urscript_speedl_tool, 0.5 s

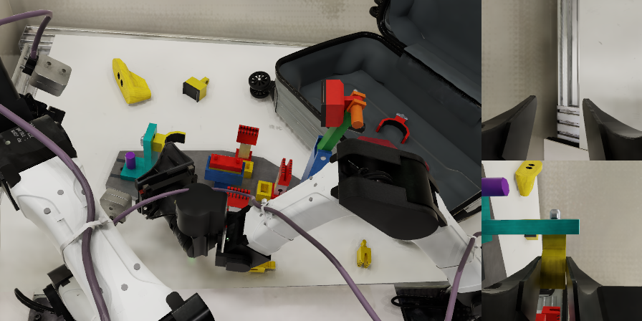R -57 596 503, -55 3 84, 2 -100 5, 24. L -283 509 419, -39 58 72, 87 49 8, 47. Camera 710, 10 76 64, 99 -13 0

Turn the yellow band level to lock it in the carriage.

speedl(in_tool([0.012, 0.012, 0.015, -0.02, 0.05, 0.06]), a=5) # right
rq_move(255) # right
speedl(in_tool([0.000, 0.000, 0.000, 0.00, 0.00, 0.00]), a=5) # left
rq_move(115) # left
